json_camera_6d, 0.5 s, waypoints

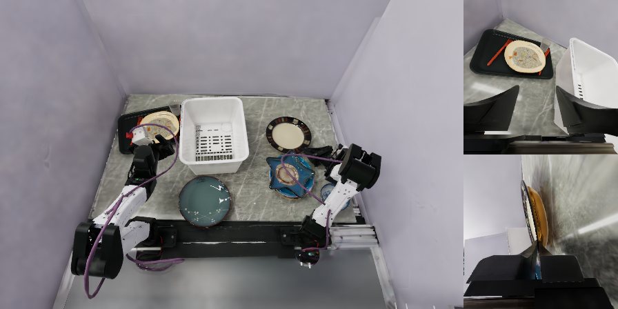R 358 -23 1093, -40 -59 69, 17 70 70, 4. L -304 -43 942, -12 -70 70, 93 -33 -16, 86. Camera 959, 3 -51 -86
{"right": {"position": [0.358, -0.023, 1.093], "rotation": [0.898, -0.403, 0.178, 0.174, 0.695, 0.697], "gripper": 0.004}, "left": {"position": [-0.304, -0.043, 0.942], "rotation": [-0.340, -0.634, -0.695, 0.932, -0.325, -0.159], "gripper": 0.086}}

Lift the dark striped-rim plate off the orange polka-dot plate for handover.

{"right": {"position": [0.365, -0.009, 1.088], "rotation": [0.898, -0.398, 0.188, 0.166, 0.702, 0.693], "gripper": 0.000}, "left": {"position": [-0.304, -0.043, 0.942], "rotation": [-0.340, -0.633, -0.696, 0.932, -0.325, -0.160], "gripper": 0.086}}
